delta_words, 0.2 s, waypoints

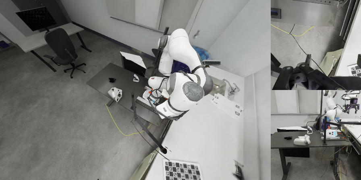R 197 566 138, 0 100 0, 91 0 -42, 88. Camera 976, 1 85 53, 100 -1 0

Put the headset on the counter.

R left 64 up 12 away 19 cw 11 tipleft 1 open 1
